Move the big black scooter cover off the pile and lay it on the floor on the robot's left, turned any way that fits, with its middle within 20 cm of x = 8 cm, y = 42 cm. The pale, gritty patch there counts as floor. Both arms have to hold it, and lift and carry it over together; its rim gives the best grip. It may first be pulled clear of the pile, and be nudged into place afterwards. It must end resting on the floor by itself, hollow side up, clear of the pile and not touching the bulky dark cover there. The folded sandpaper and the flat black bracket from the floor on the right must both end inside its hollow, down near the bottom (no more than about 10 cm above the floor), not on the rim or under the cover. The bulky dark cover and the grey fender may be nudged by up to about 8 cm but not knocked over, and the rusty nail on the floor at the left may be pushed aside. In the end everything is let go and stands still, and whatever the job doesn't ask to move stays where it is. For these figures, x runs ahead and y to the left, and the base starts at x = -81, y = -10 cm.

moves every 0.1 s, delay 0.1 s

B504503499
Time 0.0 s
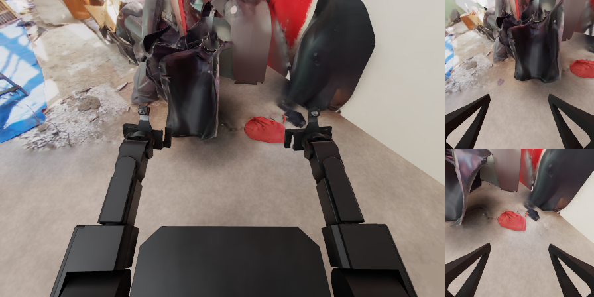C561 R569636346508557581599487500099e576608229 L436633346492555583599516499099e429608228

L498497502 B508506498
L498497502 B512508498
L498497502 B515511497
L498497502 B516512497
L498497502 B517512497
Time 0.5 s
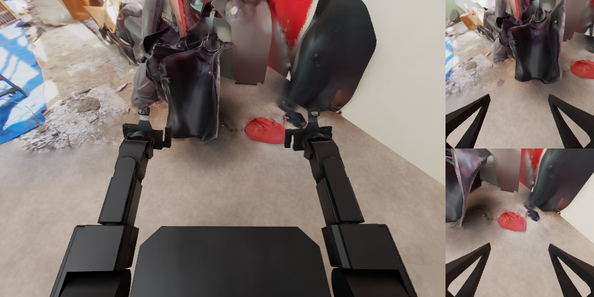C561 R569636346508558581599487500099e576608229 L436633346492555583599516499099e429608228

L499497502 B517512497
L499498501 B517512497
B517512497
B517512497
B517512497
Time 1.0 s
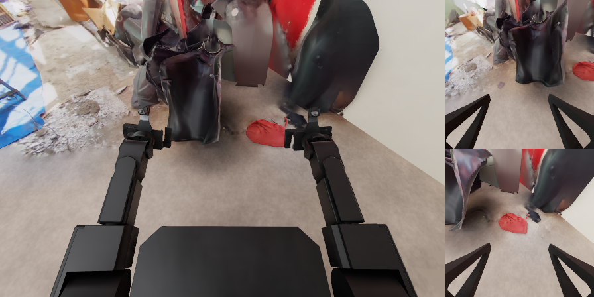C561 R569636346508558581599487500099e576608229 L436633346492555583599516499099e429608228

B517512497
B516512497
B516512497
B516512497
B517512496
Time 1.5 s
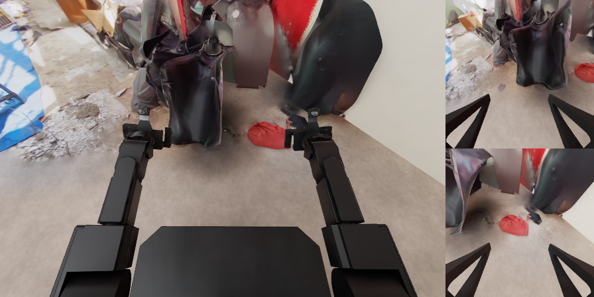C561 R569636346508558581599487500099e576608229 L436633346492555583599516499099e429608228

B517512496
B517512497
B517512497
B517512497
B516512497
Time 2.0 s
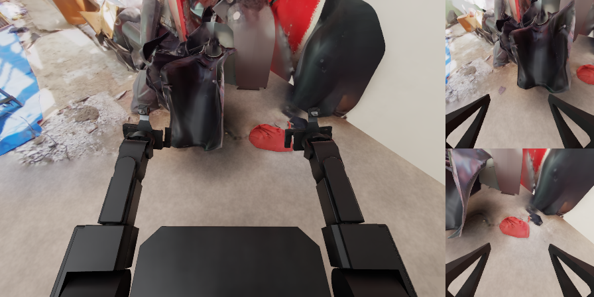C561 R569636346508558581599487500099e576608229 L436633346492555583599516499099e429608228

B516511497
B516511497
B517511497
B517512497
B517512497
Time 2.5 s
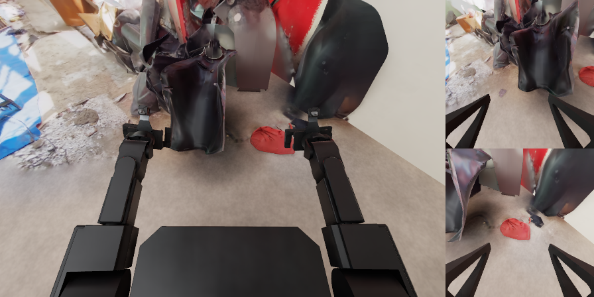C561 R569636346508558581599487500099e576608229 L436633346492555583599516499099e429608228

B517512497
B517512497
B517512497
B516512496
B516512496
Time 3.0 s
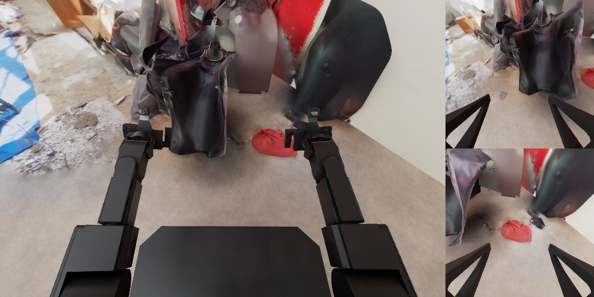C561 R569636346508558581599487500099e576608229 L436633346492555583599516499099e429608228

B516512497
B517512497
B517512497
B517512497
B517512497
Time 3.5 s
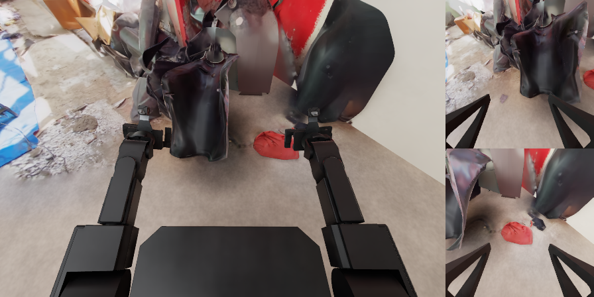C561 R569636346508558581599487500099e576608229 L436633346492555583599516499099e429608228

B516512497
B516512497
B516512497
B517512497
B517512497
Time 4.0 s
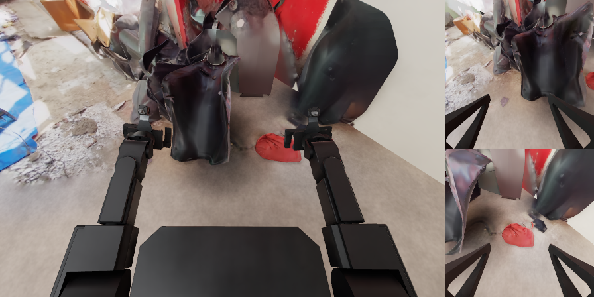C561 R569636346508558581599487500099e576608229 L436633346492555583599516499099e429608228

B517512497
B517512497
B517512496
B517512496
B517512497
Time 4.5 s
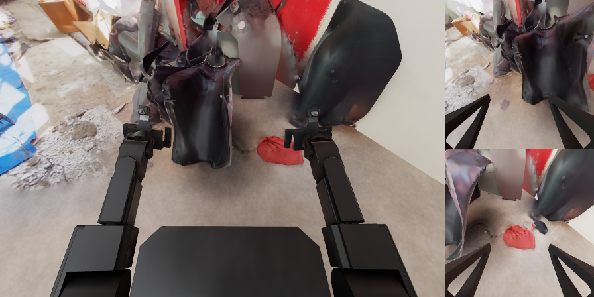C561 R569636346508558581599487500099e576608229 L436633346492555583599516499099e429608228

B516512497
B516512497
B516512497
B516512497
B517512497
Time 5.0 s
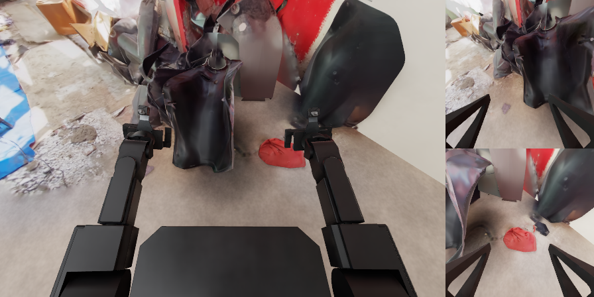C561 R569636346508558581599487500099e576608229 L436633346492555583599516499099e429608228

B517512497
B517512497
B517512497
B517511497
B516511496
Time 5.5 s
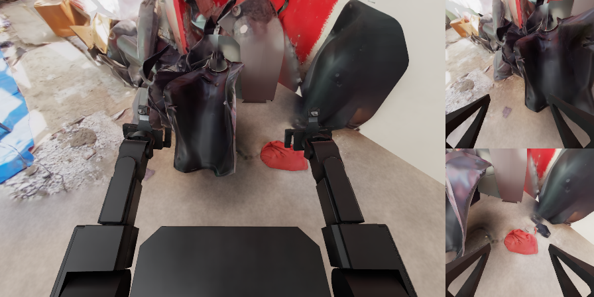C561 R569636346508558581599487500099e576608229 L436633346492555583599516499099e429608228

B516512497
B516512497
B516512497
B517512497
B517512497
